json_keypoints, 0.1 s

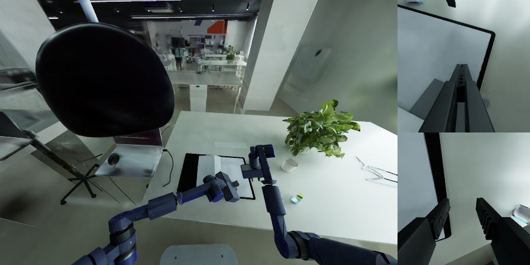R 541 -380 51, -4 -34 -94, -10 -94 34, 32. L 484 -231 44, 17 -64 -75, -97 -25 0, 0. Base. Camera 175 1 754, 78 -2 -63, -2 -100 0
{"right": {"points": [545.4, -339.5, 163.7, 543.2, -355.5, 41.9, 538.0, -404.2, 59.5]}, "left": {"points": [463.9, -153.9, 134.0, 474.7, -233.5, 44.2, 494.1, -228.4, 44.3]}, "base": [0.0, 0.0, 0.000]}

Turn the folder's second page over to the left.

{"right": {"points": [545.5, -339.6, 163.8, 543.3, -355.9, 42.2, 538.0, -403.9, 59.6]}, "left": {"points": [464.0, -153.8, 134.0, 474.6, -233.4, 44.3, 494.3, -228.2, 44.3]}, "base": [0.0, 0.0, 0.001]}
